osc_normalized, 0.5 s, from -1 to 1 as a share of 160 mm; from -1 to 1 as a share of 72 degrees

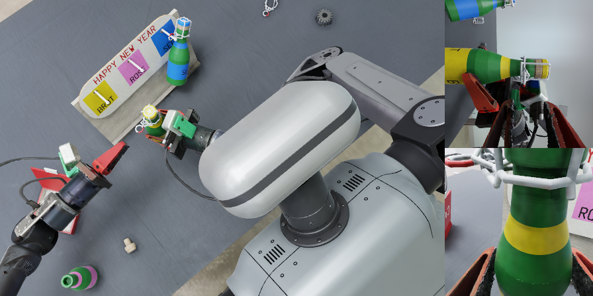R 391 56 165, 86 46 -24, 47 -88 0, 52. L 376 148 234, 16 -99 0, 1 0 100, 23. Camera 90 121 1064, 18 -15 -97, -64 -76 0

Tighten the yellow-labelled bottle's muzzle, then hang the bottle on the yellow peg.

[-0.001, 0.003, 0.001, 0.001, 0.005, -0.002, 0.75, 0.024, -0.102, -0.012, -0.001, 0.002, -0.006, 0.49]
